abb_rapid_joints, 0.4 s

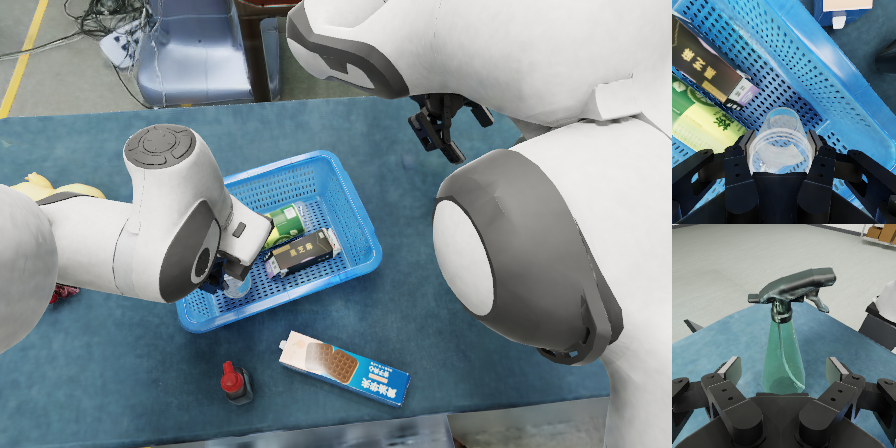R joints 14 38 -3 -79 -28 71 102, 546 -269 238, -56 -60 -58, -73 68 0, 85. L joints -5 6 -10 -148 2 154 58, 430 132 96, 0 0 -100, -87 50 0, 51. Camera 144 -11 766, 46 -5 -88, -10 -99 1
T_ROB_R: MoveAbsJ [14.0,38.1,-2.7,-79.4,-28.4,71.2,101.7], vmax, fine, tool0;
T_ROB_R: g_MoveTo 84.9;
T_ROB_L: MoveAbsJ [-5.2,5.7,-9.6,-147.9,1.8,153.7,58.4], vmax, fine, tool0;
T_ROB_L: g_MoveTo 50.9;

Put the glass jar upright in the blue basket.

T_ROB_R: g_MoveTo 84.7;
T_ROB_L: MoveAbsJ [-5.0,5.8,-9.7,-147.8,1.7,153.3,58.6], vmax, fine, tool0;
T_ROB_L: g_MoveTo 84.9;
